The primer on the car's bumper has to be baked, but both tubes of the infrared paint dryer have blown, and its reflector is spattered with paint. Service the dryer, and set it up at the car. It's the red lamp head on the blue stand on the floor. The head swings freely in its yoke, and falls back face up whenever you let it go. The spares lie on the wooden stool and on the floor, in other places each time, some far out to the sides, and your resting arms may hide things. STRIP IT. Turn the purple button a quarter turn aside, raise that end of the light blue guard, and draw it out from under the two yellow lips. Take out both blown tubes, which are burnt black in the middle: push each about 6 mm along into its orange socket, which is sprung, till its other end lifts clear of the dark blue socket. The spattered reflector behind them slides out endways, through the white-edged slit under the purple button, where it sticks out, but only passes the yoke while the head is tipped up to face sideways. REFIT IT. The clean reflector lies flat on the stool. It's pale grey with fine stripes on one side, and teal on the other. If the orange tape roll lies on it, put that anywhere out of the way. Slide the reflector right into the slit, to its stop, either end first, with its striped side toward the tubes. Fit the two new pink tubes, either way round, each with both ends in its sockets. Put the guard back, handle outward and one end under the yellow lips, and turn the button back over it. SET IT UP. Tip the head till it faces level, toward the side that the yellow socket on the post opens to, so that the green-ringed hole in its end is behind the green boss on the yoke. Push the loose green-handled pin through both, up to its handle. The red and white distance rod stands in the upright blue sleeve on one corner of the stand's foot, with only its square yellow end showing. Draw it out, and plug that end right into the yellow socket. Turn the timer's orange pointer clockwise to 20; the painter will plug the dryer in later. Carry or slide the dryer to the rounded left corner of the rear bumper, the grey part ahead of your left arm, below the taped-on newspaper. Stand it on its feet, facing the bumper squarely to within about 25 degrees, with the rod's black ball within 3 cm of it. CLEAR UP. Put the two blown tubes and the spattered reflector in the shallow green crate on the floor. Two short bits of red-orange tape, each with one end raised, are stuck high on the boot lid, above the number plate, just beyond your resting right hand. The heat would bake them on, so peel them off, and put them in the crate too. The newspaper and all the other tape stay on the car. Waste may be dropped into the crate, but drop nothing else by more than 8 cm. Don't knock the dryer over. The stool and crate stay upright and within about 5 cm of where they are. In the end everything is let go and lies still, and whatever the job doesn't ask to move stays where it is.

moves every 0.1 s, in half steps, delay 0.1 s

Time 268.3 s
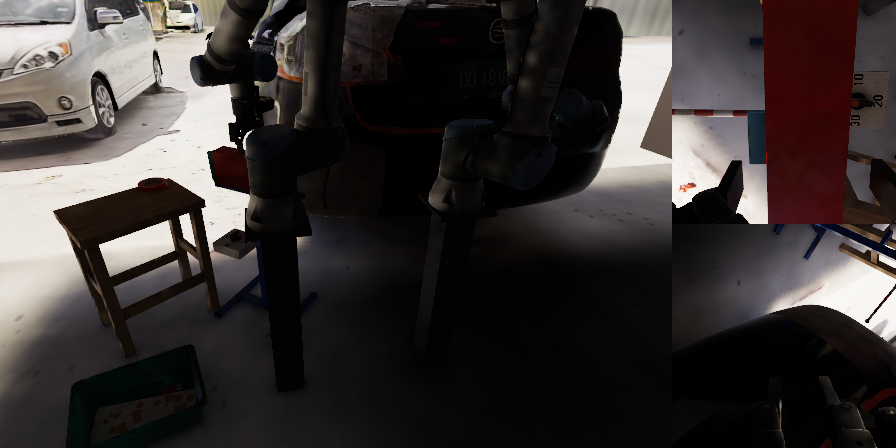C530 R623615545431559542429435474027 L430610554501600503455503411084

hold
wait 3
L489496491502486500500
L462492466510454499500
L432486435520414498500
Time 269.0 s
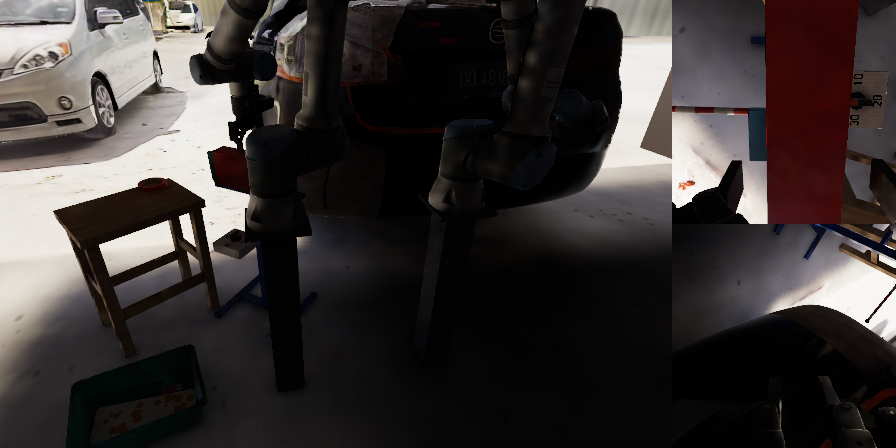C530 R623615545431559542429435474027 L429610553501600504460504408084

L420486417526392497500
L426488420526394497500
L451494443520424498500
L477496473510462499500
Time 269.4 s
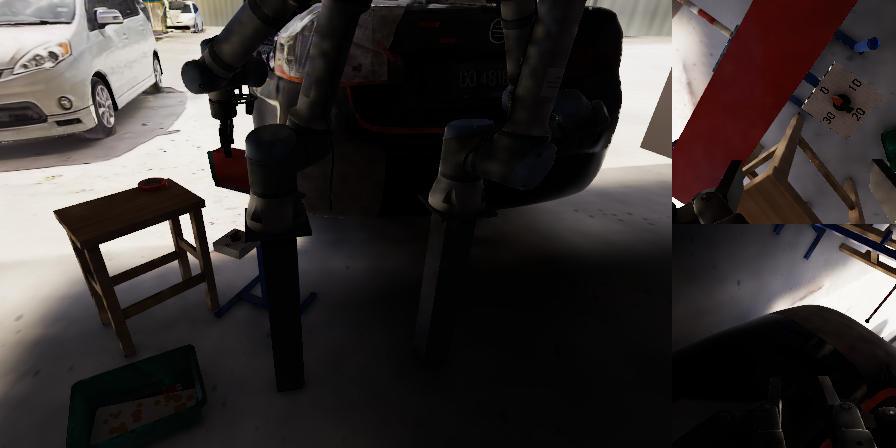C530 R623615545431559542429435474027 L415607538495598519525520405084

L495500493502490500500
hold
hold
hold
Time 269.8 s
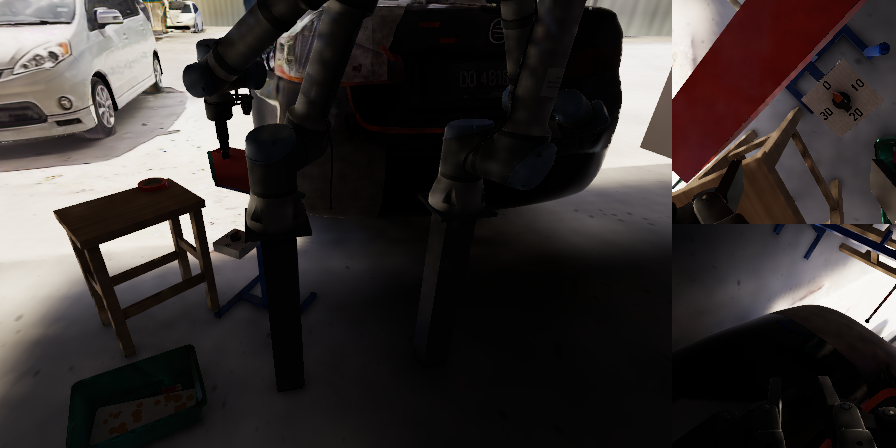C530 R623615545431559542429435474027 L414607538494598520529520407084

L498504500
L490518501500494498500
L482538502501488494500
L474562501501480490500
L470580500501474488500
L469598496500468486500
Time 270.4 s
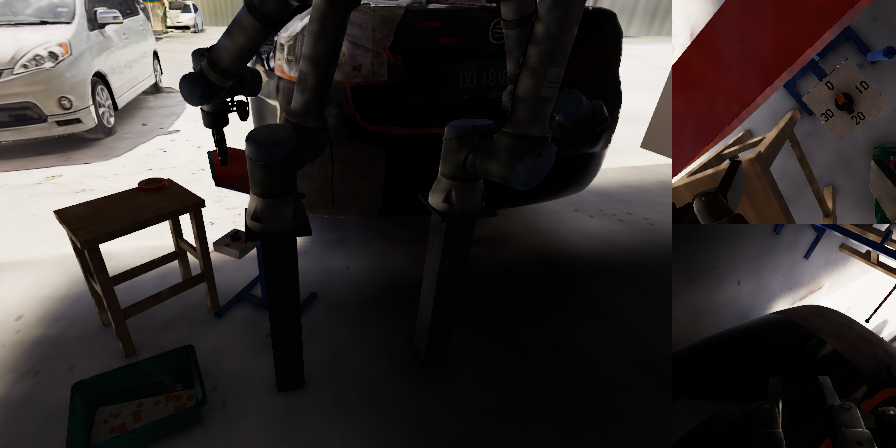C530 R623615545431559542429435474027 L411614538496598520537520409084

L473610489500464486500
L480618484502462484500
L492620481502462482500
L503620477502460480500
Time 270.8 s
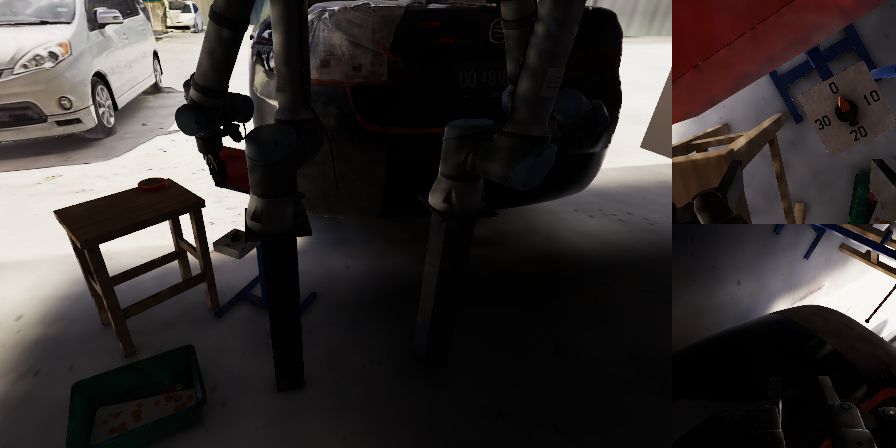C530 R623615545431559542429435474027 L406634536501598520558516420084

L513616474500460482500
L523606473500460482500
L531596474500464484500
L535582476500466484500
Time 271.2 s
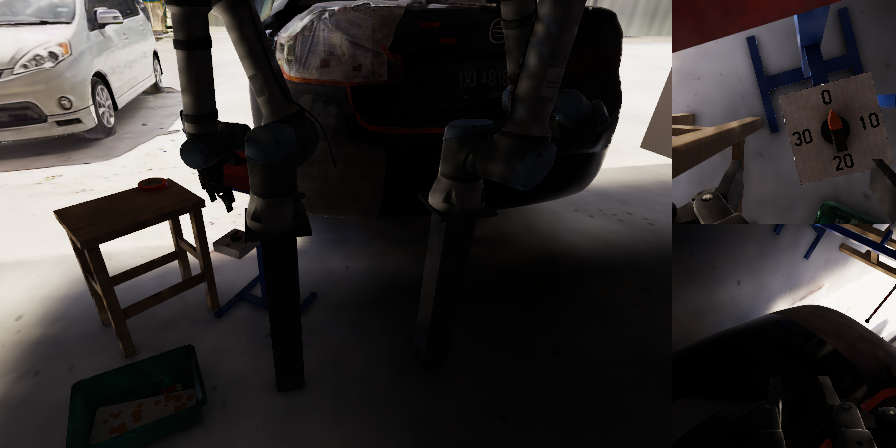C530 R623615545431559542429435474027 L408654532507597521577509437084

L536568478500470486500
L532552482501474488500
L527538487499482490500
L517522492499488494500
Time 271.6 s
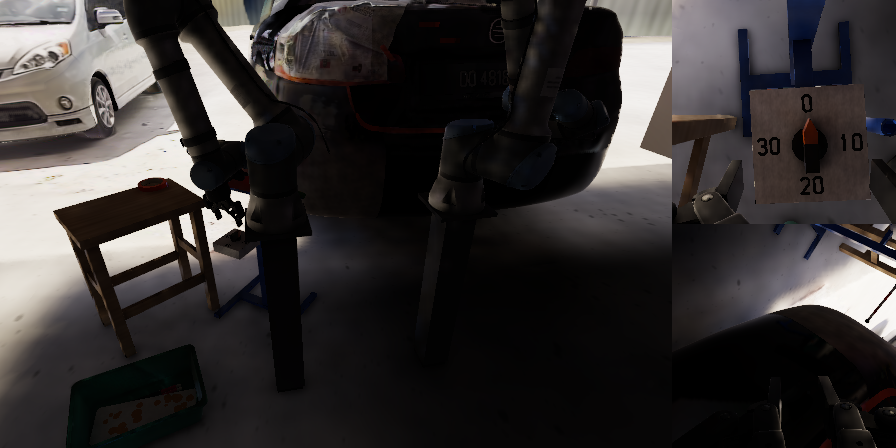C530 R623615545431559542429435474027 L414666528511597523588502452084

L508510497
hold
hold
hold
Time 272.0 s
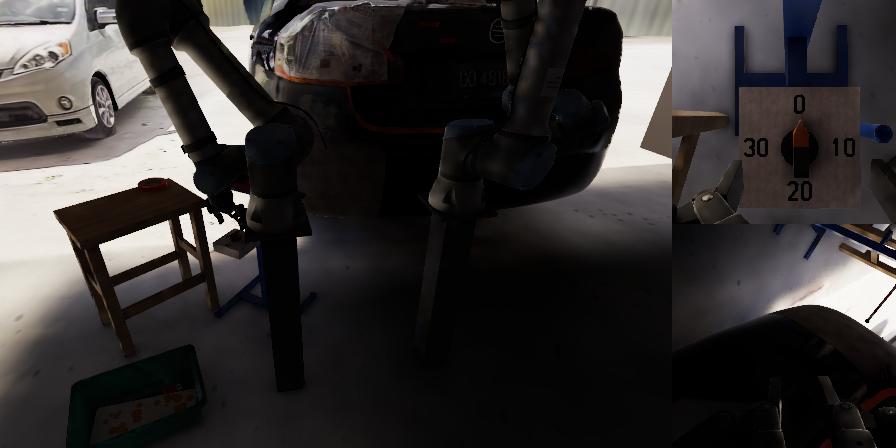C530 R623615545431559542429435474027 L416668527512597523589500455084

hold
L500510504500500500460
L503522506500502500460
L503532508500502500460
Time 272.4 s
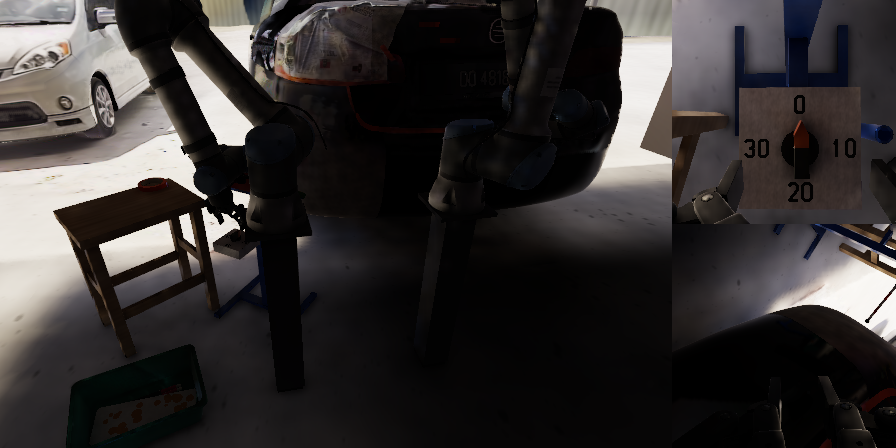C530 R623615545431559542429435474027 L416669528512597523589500455069

L503532508500500500460
L503528508500500500473
L503524508500500500482
L503520506500500500493
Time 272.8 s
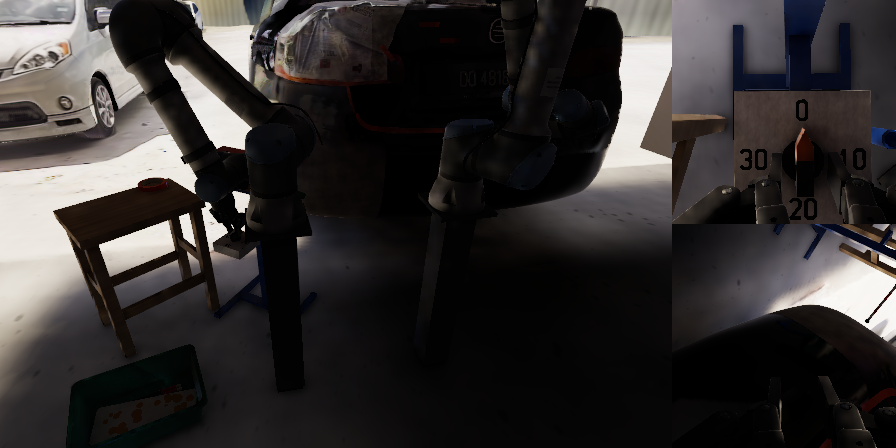C530 R623615545431559542429435474027 L416674529512597523589500455030

L500512504500500500490
L502504500500500500491
L500500500500500500491
hold
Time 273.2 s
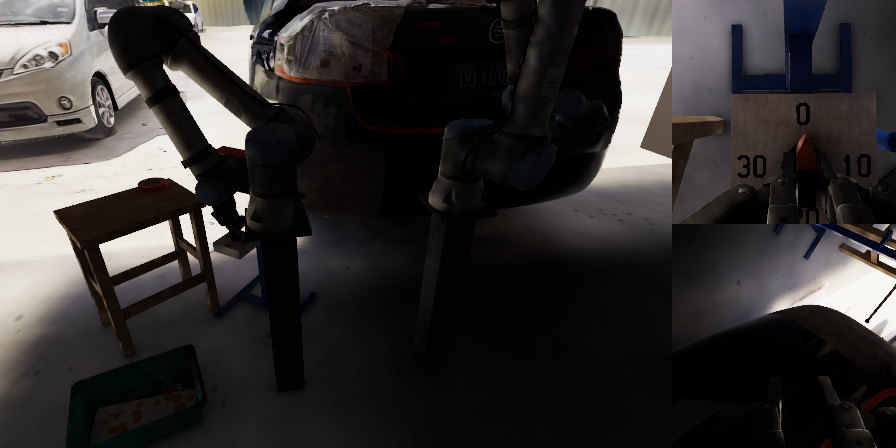C530 R623615545431559542429435474027 L416676530512597523589500455017

hold
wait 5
L500500500500516500500
L500500500500534500500
L500498500500546500500
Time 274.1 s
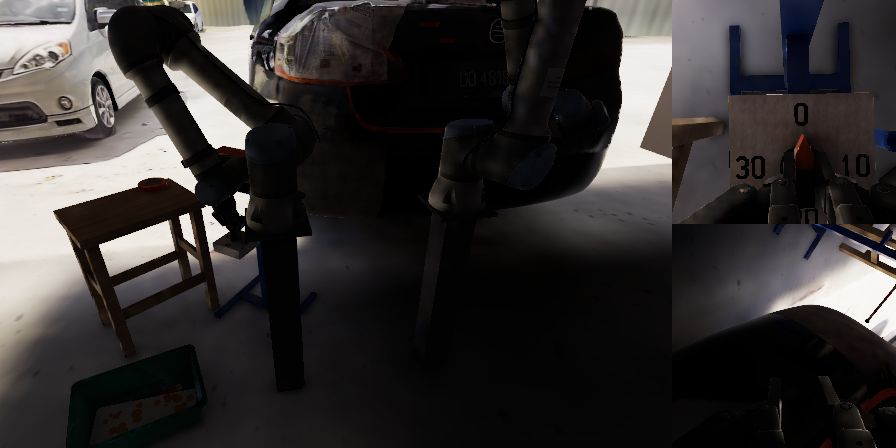C530 R623615545431559542429435474027 L417676530513597523587500450017

L500498498500546500500
L500498498500546500500
L498500498500546502500
L498500500500546502500
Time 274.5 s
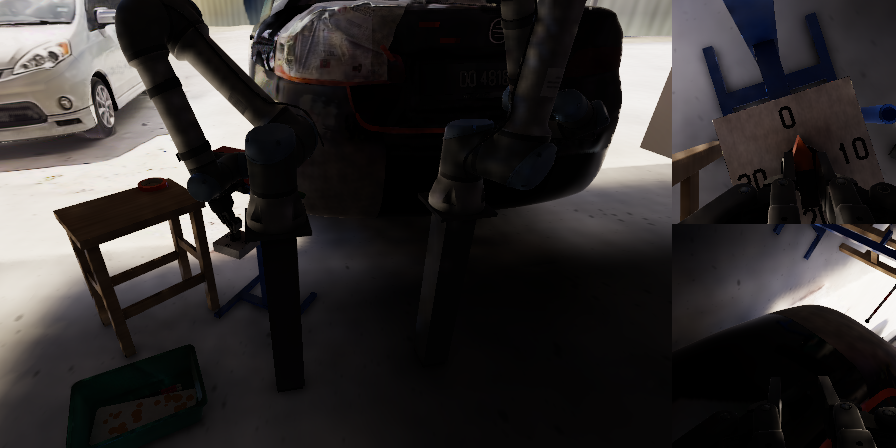C530 R623615545431559542429435474027 L417676529519596518569500428017

L500500500500546500500
L500498498500546500500
L498498498500546500500
L498498498498544504500
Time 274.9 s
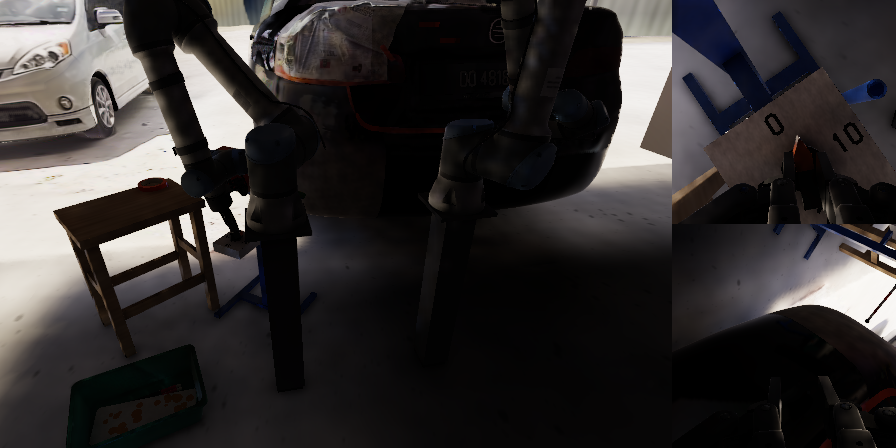C530 R623615545431559542429435474027 L417676529524596512546500411017

L498500498497544506500
L498500500497544512500
L498500500498544514500
L498498500500544516500
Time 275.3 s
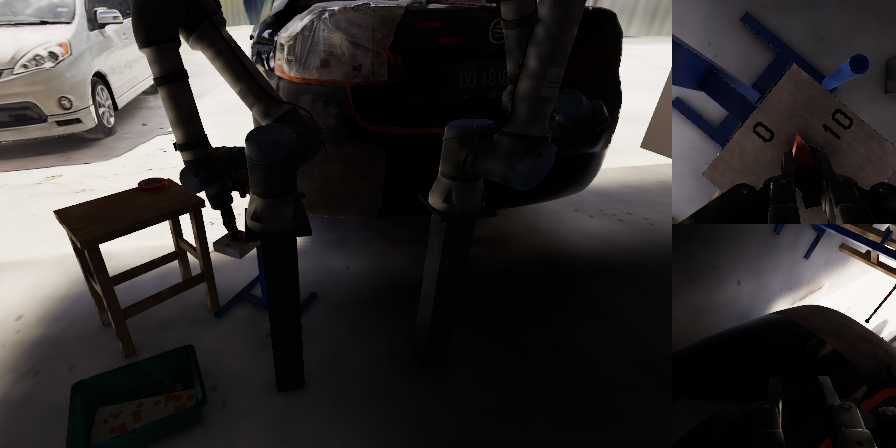C530 R623615545431559542429435474027 L416676529521598504520500402017

L500500498498544514500
L500500498500544514500
L500500498500544514500
L500500498504542514500
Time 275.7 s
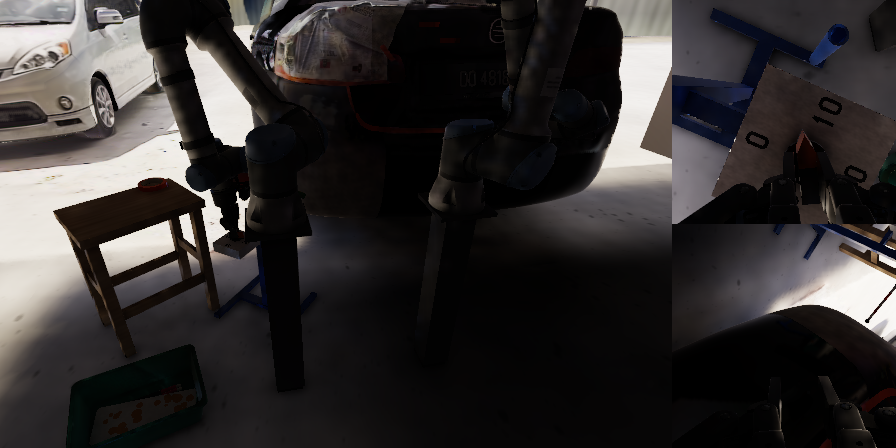C530 R623615545431559542429435474027 L416676529511599499489500401017

L500500500504542514500
L500502500504542516500
L500500500504544516500
L500500498503570510500
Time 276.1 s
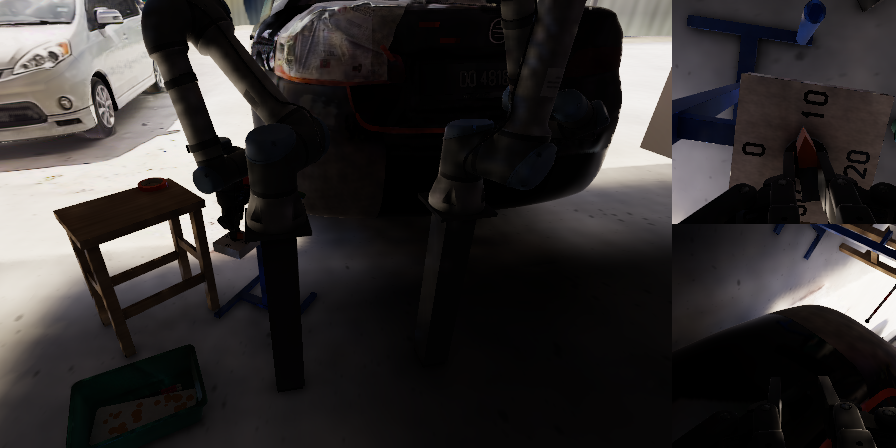C530 R623615545431559542429435474027 L416676529502600500463500407017

L502500498500594504500
L500500500500612500500
L500500500500612500500
L500500500500612498500
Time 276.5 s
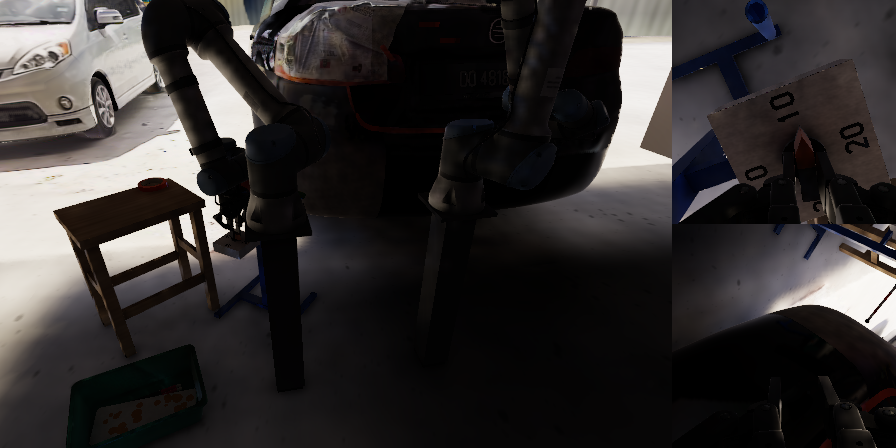C530 R623615545431559542429435474027 L416676529500600500421500439017

L500500500500612500500
L500500500500610500500
L500500500500612502500
L502500498500612500500
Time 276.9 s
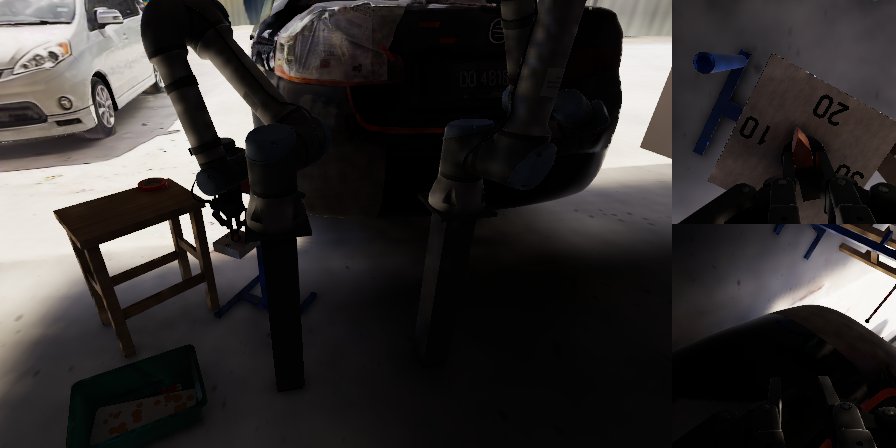C530 R623615545431559542429435474027 L416676530500600500401500514017

L500500498500612500500
L500500498500570500500
L500500500500530500500
L500498500500500500509
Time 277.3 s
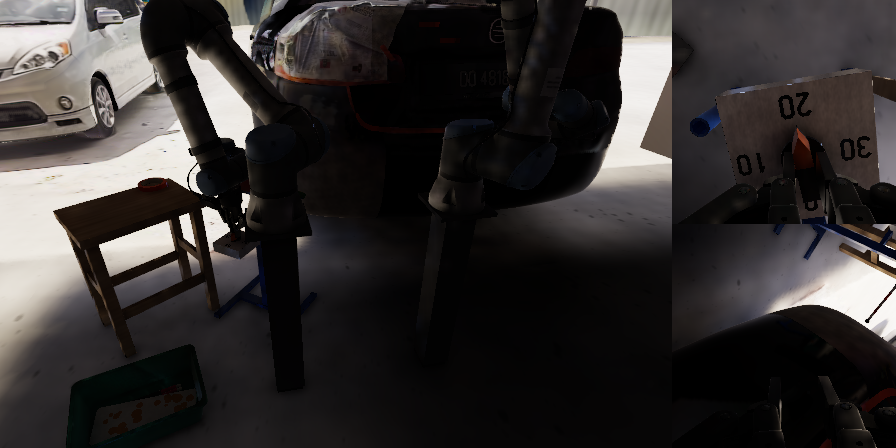C530 R623615545431559542429435474027 L416676529500600500419500559017

L500500500500500500509
L500498500500500500509
hold
hold
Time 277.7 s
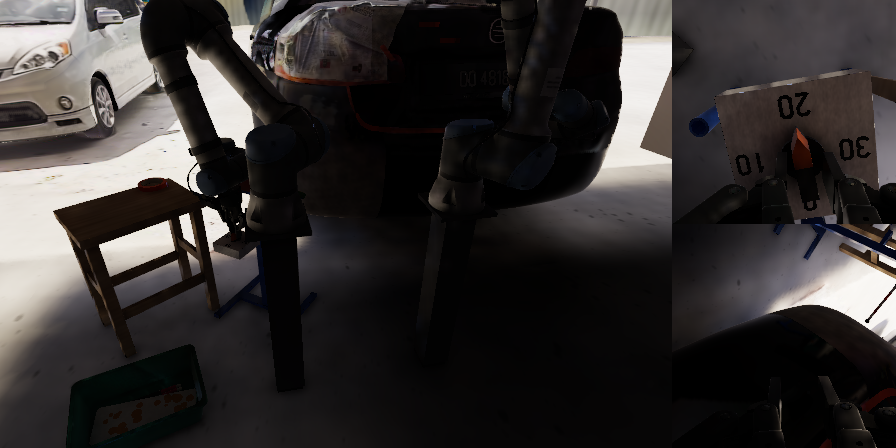C530 R623615545431559542429435474027 L416676529500600500419500559026

hold
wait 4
L500488500
L500476500
L498466500
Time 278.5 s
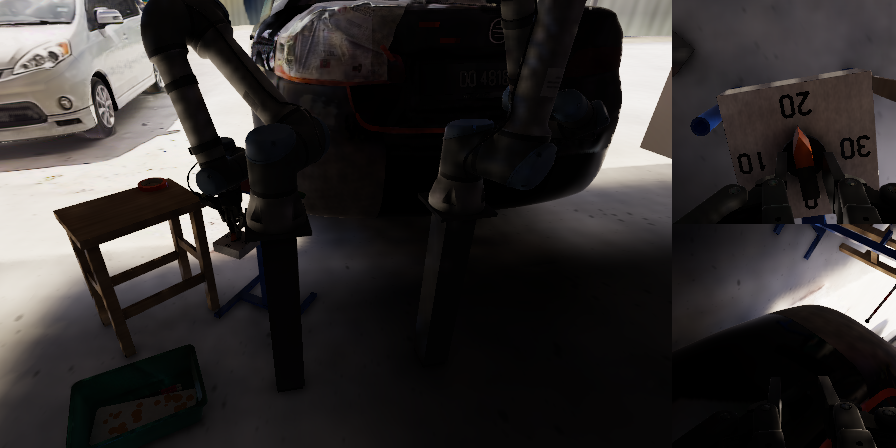C530 R623615545431559542429435474027 L416675529500600500419500558026

L498468500
L500468500
L500468500
L500478500
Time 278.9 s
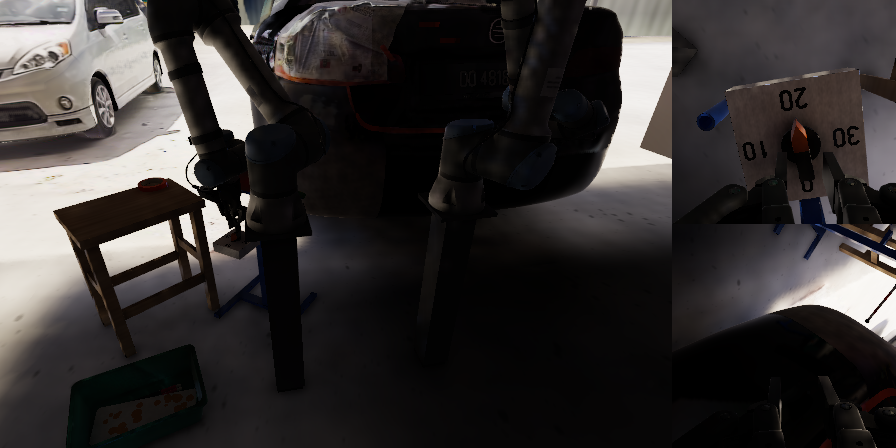C530 R623615545431559542429435474027 L416669529500600500419500558026

L500490500
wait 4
L498498500
L496488504
L493472509
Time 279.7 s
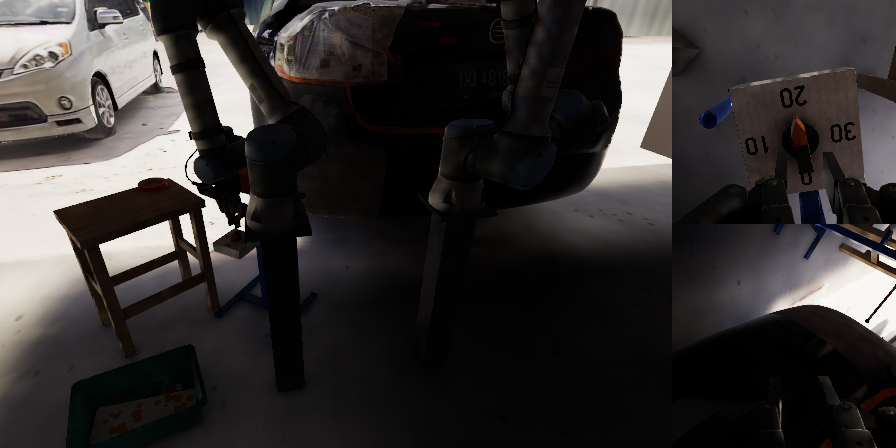C530 R623615545431559542429435474027 L416667529501600500419501558026

L489454513500498498500
L490440515498496496500
L492428515498494496500
L498416514500496496500
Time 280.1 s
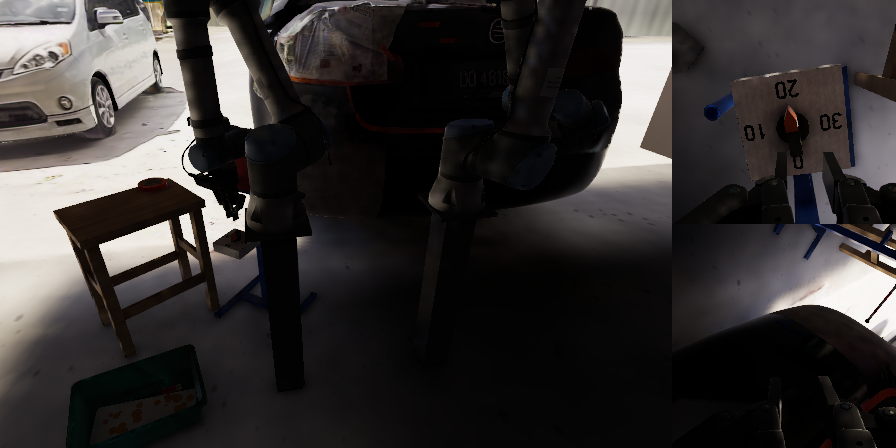C530 R623615545431559542429435474027 L415659532502600499418502557026

L503408510500496496500
L509404509500496496500
L517404504498494498500
L522410499498494498500
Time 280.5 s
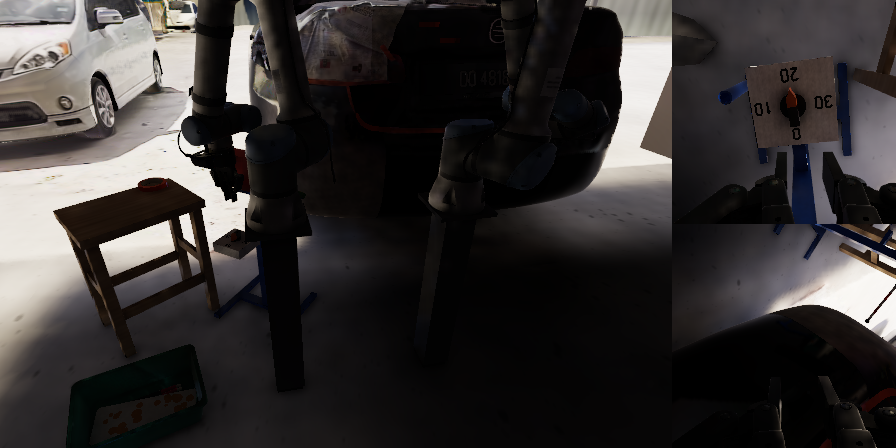C530 R623615545431559542429435474027 L416641533505600498416505555026

L526416497500496498500
L523430493500498496500
L521446493
L514466496
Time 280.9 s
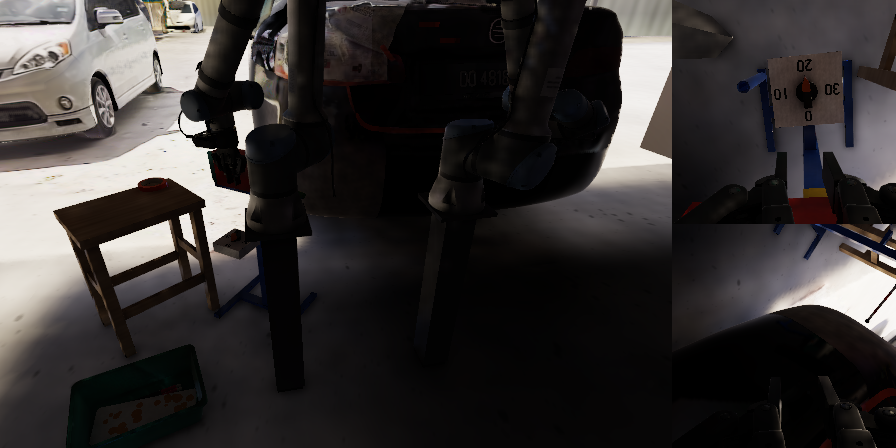C530 R623615545431559542429435474027 L420628532507600498416507553026

L506484499
L500494500
L500498500
hold
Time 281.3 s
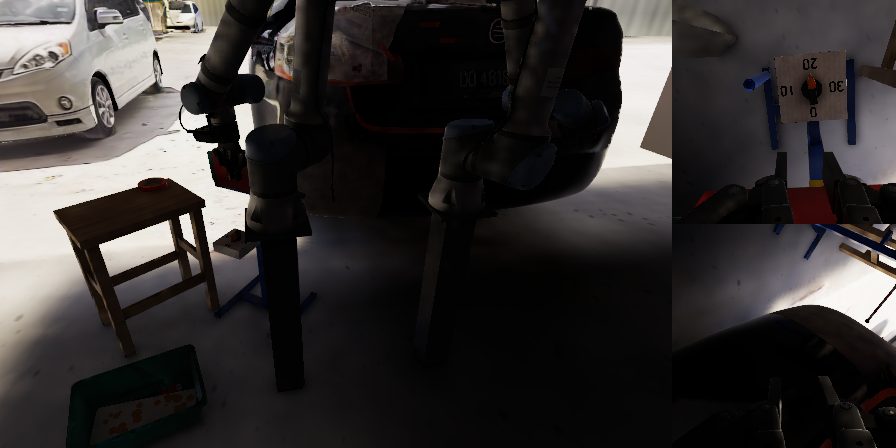C530 R623615545431559542429435474027 L422625532507600498415507553026

hold
L497490508500498500500
L493462527500496502500
L490420554501494506500
L497378575501492508500
L510346583501492508500
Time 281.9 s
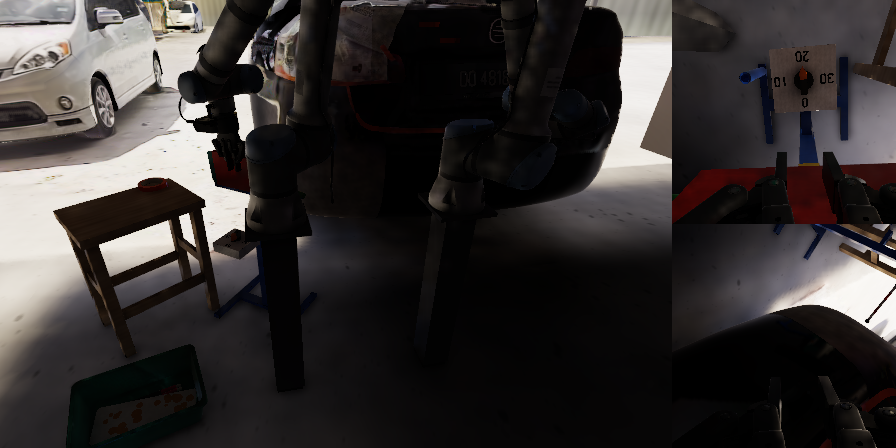C530 R623615545431559542429435474027 L421617538506600498414506551026

L527332577503492508500
L540334564503492508500
L544360545503492506500
L533406526500496504500
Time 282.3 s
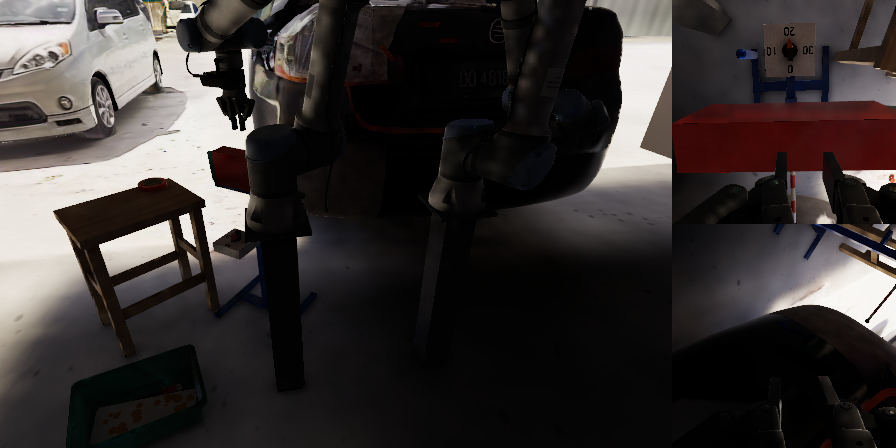C530 R623615545431559542429435474027 L425588551501600500411501546026

L517458510
L504488502
hold
hold
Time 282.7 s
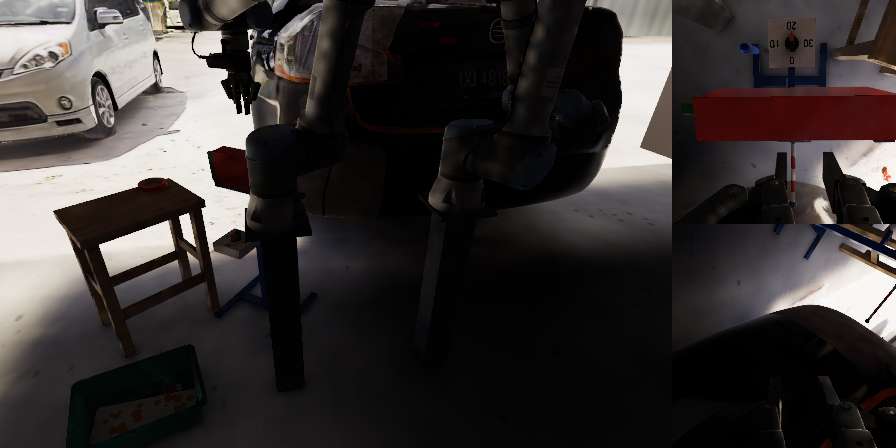C530 R623615545431559542429435474027 L429579553500600500411500545026

hold
L500496504500502502500
L508486515500510502500
L522474532499522506500
L536460550497536508500
L554448566497546512500
L572436582498556514500
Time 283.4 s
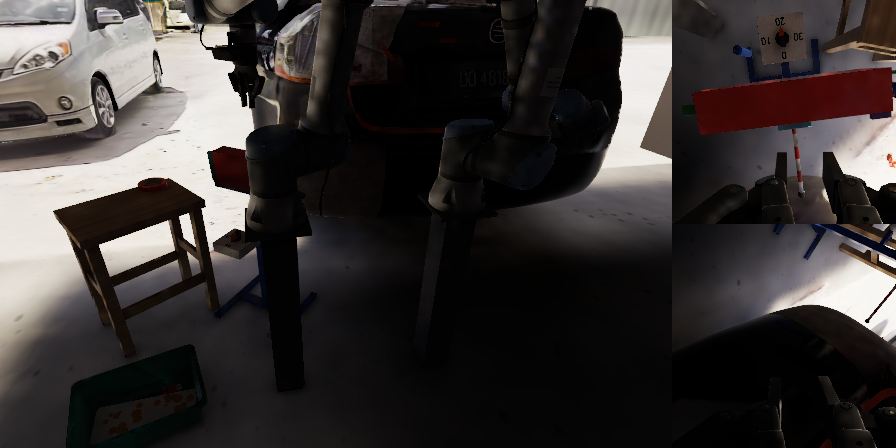C530 R623615545431559542429435474027 L433574560496600499419497558026

L593426590498564516500
L614418595496570519500
L636414595498574520500
L660410594498578520500
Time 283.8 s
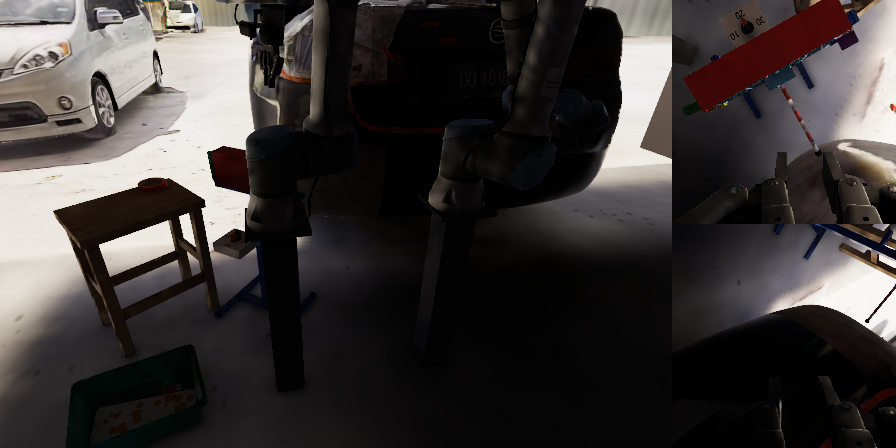C530 R623615545431559542429435474027 L450560576485599502449491585026

L681408582501580522500
L697406568501580522500
L709410550503578522500
L713412533504576520500
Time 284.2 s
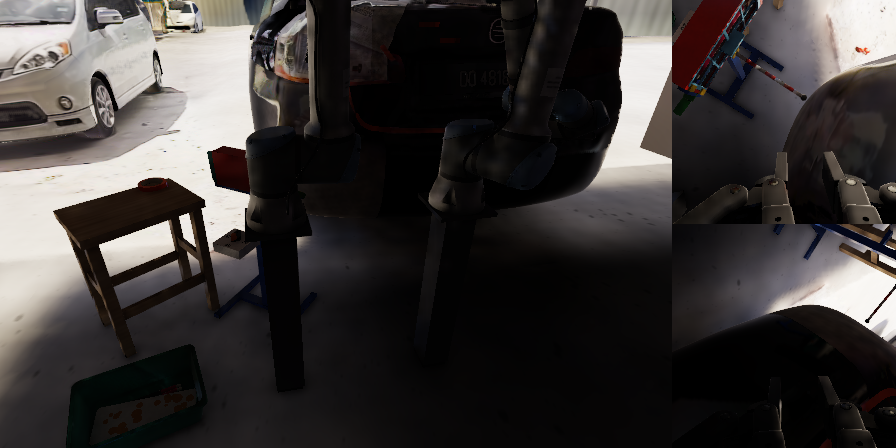C530 R623615545431559542429435474027 L483543590475596513497486599026

L713418513506572519500
L703424494506566519500
L689432480506558517500
L666442473506550513500
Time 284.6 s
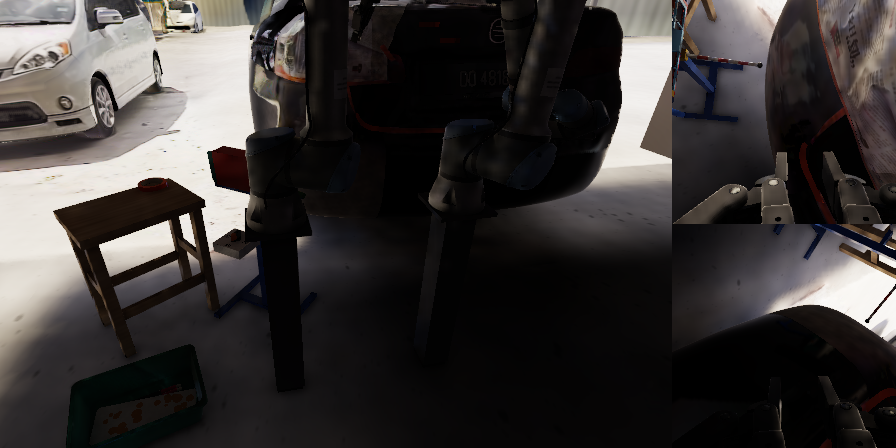C530 R623615545431559542429435474027 L520528592473592528541485590026

L637454470505542511500
L601466472503532510500
L562480481503520506500
L527492491500508502500
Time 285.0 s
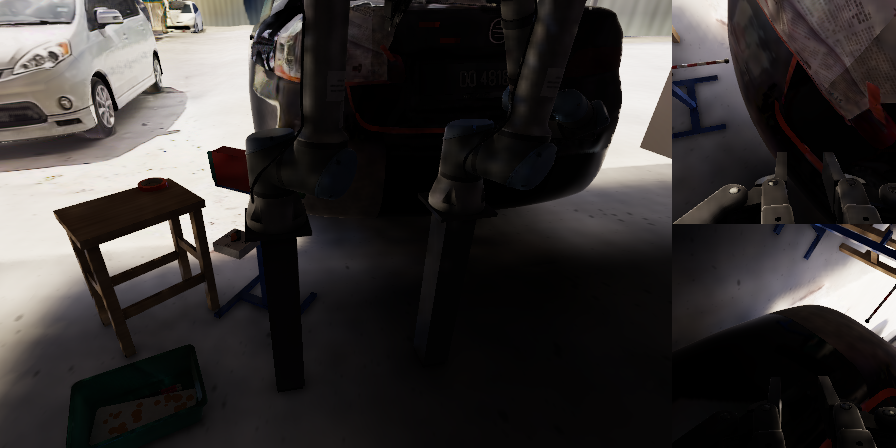C530 R623615545431559542429435474027 L544520587474589537563486576026

L508500499
hold
hold
hold
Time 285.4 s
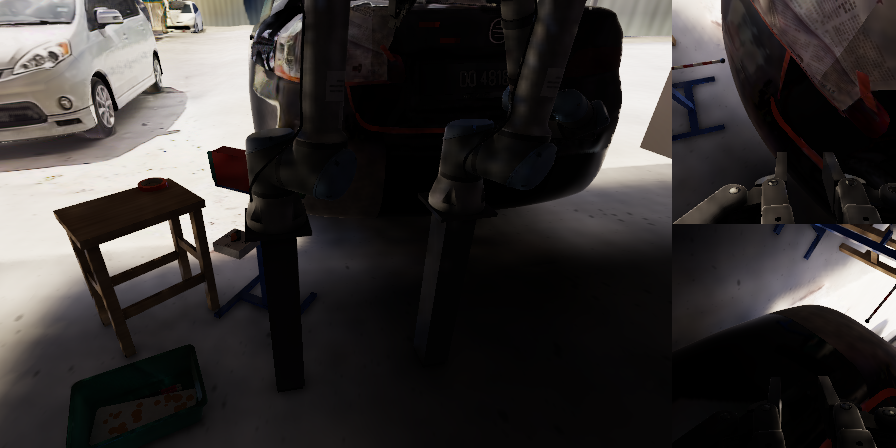C530 R623615545431559542429435474027 L546519586475589538565486575026

L509500511502502504500
L539496540508510513500
L584490577515518524500
L627490602522526536500
L659494604527528541500
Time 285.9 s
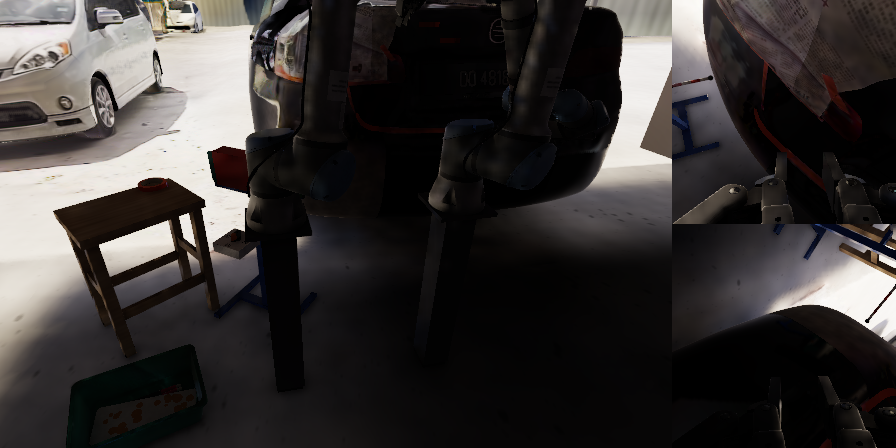C530 R623615545431559542429435474027 L555518595469584545571489570026

L678502590529530543500
L677508566529526539500
L650514541524522533500
L601512520517514522500
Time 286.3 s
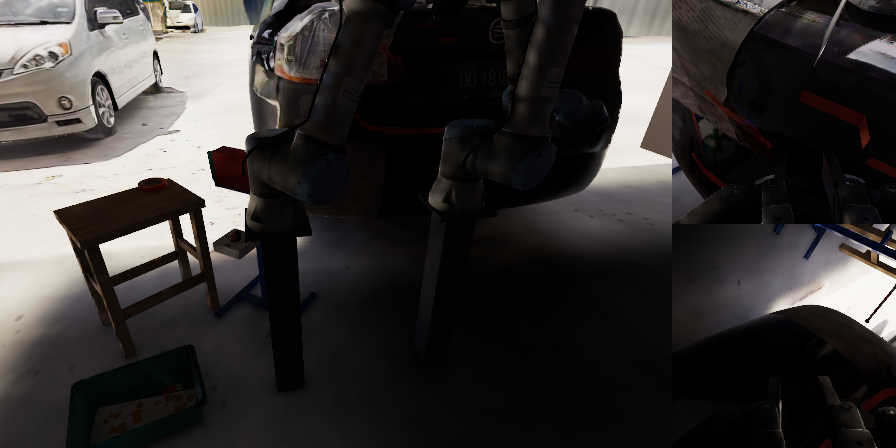C530 R623615545431559542429435474027 L588518611459563566584498554026

L547508509507506509500
L512504503
hold
hold
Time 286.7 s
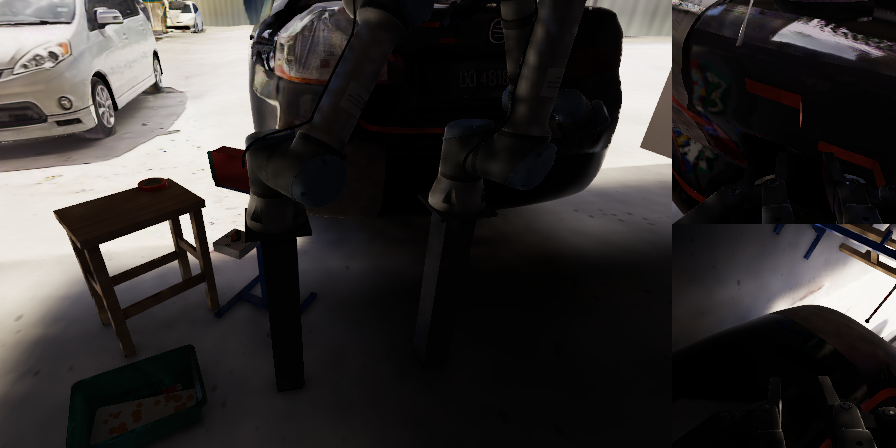C530 R623615545431559542429435474027 L594519612459559570586500551026

hold
L493504511500500500494
L488508520500500500494
L483508528500500502494
L483508526
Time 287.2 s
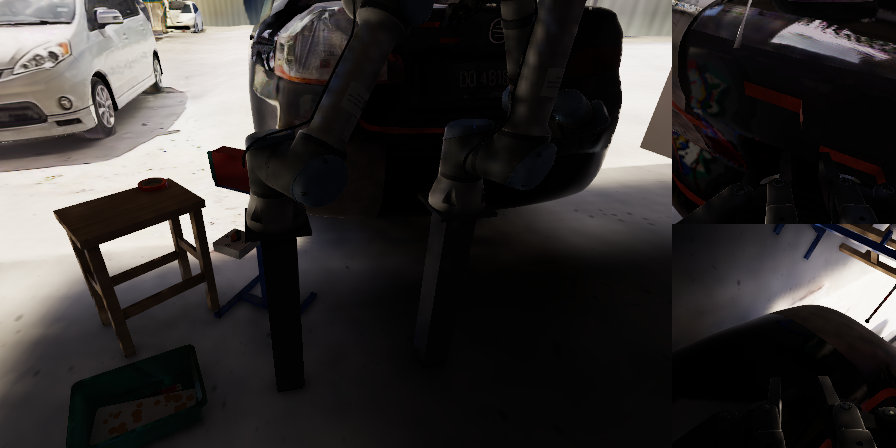C530 R623615545431559542429435474027 L593520614459559569586500551020

L485504524
L488504520
L490500517
L490500517
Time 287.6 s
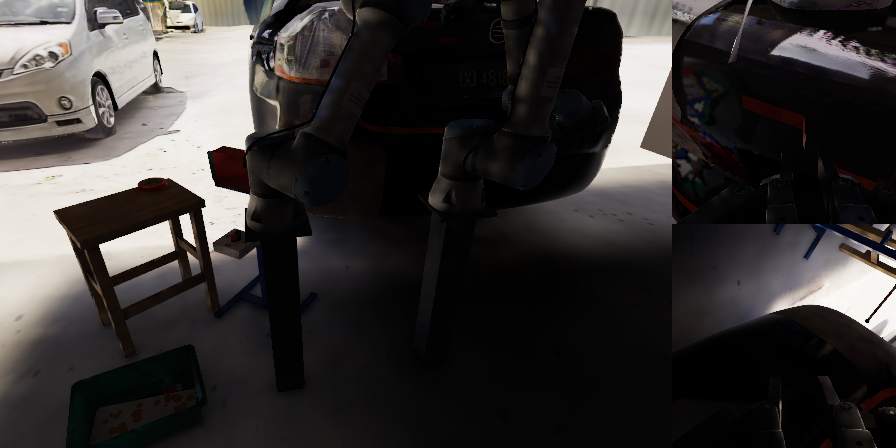C530 R623615545431559542429435474027 L590520618458558570586500551020

L490500517
L490502517
L493502513500500500480
L497502506500500500480
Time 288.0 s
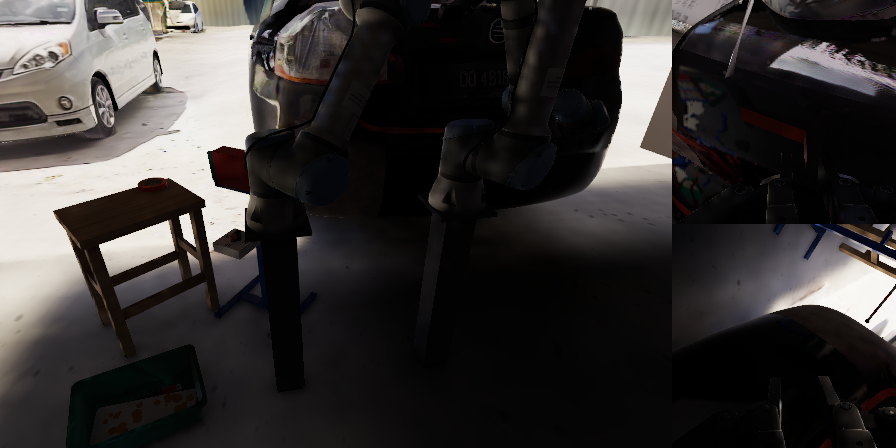C530 R623615545431559542429435474027 L589520621458558570586500551020

L500502500500502500480
L502502500498502500495
hold
hold
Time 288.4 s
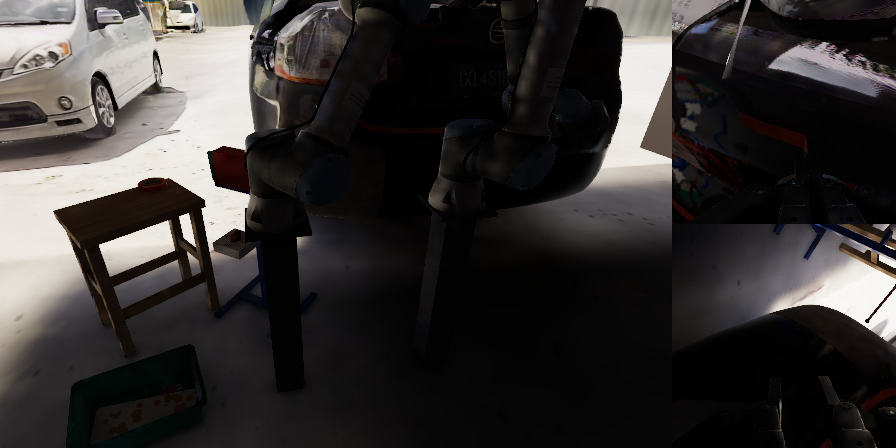C530 R623615545431559542429435474027 L589520621459559569586501551002

hold
hold
hold
hold
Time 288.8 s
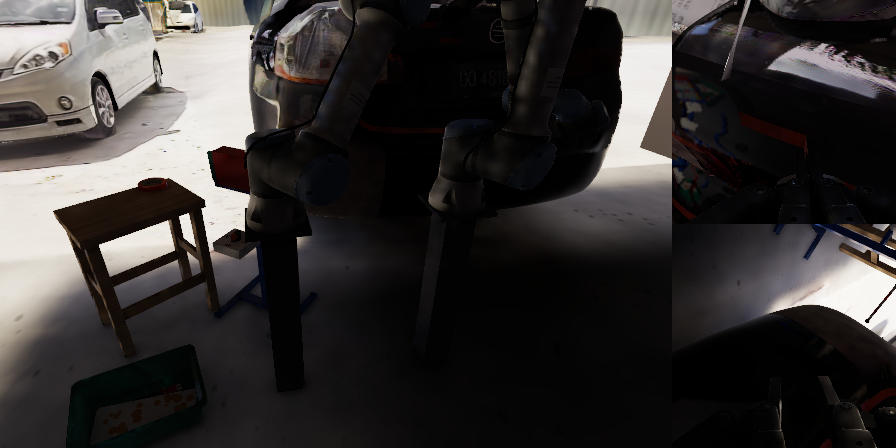C530 R623615545431559542429435474027 L589520621459559569586501551002

hold
L493500495
L488500487
L484498482
L486494482
L486496482
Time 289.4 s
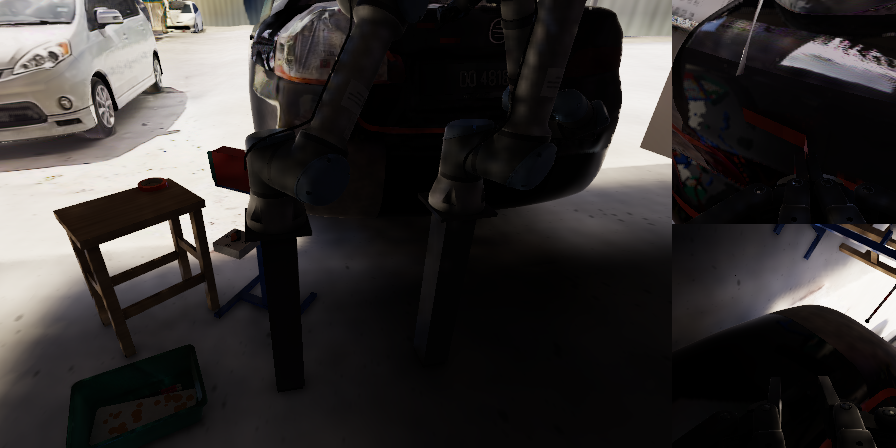C530 R623615545431559542429435474027 L587521619458559569586501551002

L486496482
L484496482
L486494482
L490494487
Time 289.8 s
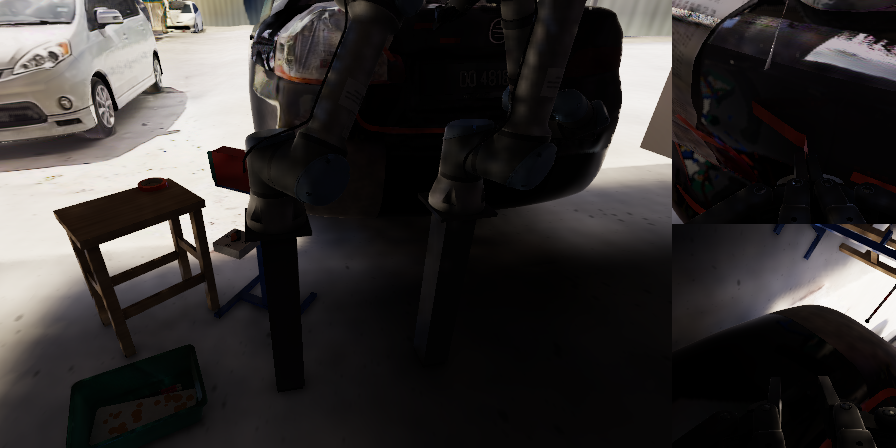C530 R623615545431559542429435474027 L584521616458559569586501551002

L490494487
L490494487
L488494485
L490494487
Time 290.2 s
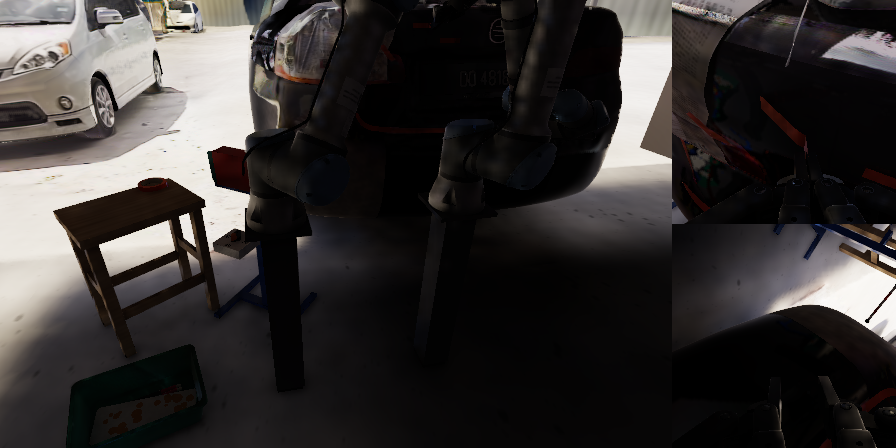C530 R623615545431559542429435474027 L582521614458559569586501551002

L491494489
L491494489
L493494491
L493486491
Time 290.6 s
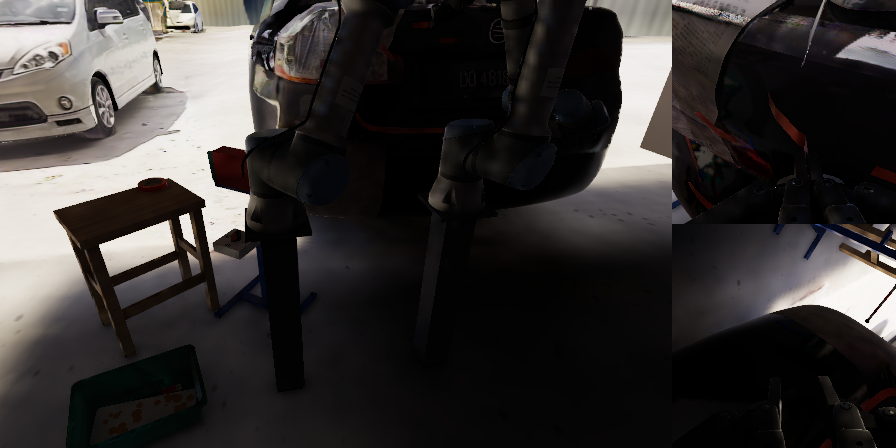C530 R623615545431559542429435474027 L580520612459559569586501551002

L493474489
L490466487
L493468489
L495482495
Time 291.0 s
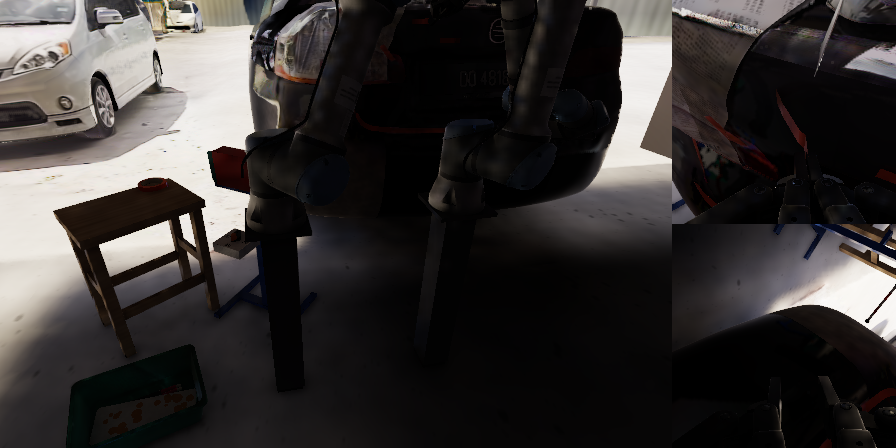C530 R623615545431559542429435474027 L579517611458559569586501551002

L500490496
L500496498
L500496498
L500496498
L500496498
hold
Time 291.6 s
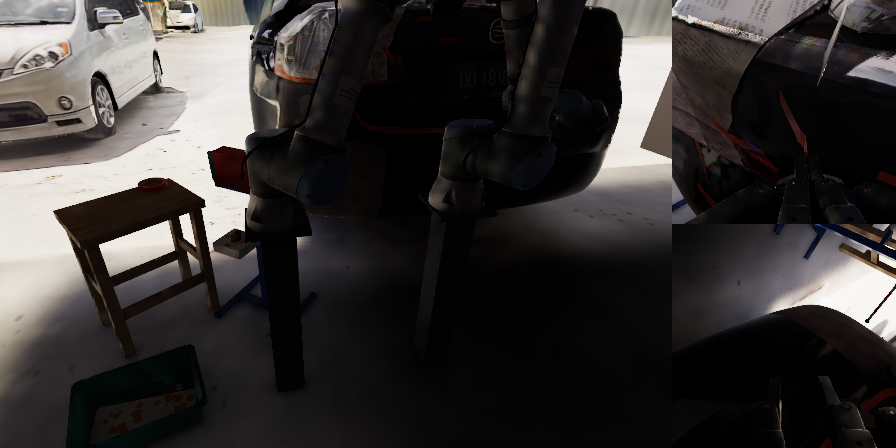C530 R623615545431559542429435474027 L578515610459559569586501551002

hold
hold
L496496498502498498498
L479490492503498492498
L456482483504498485498
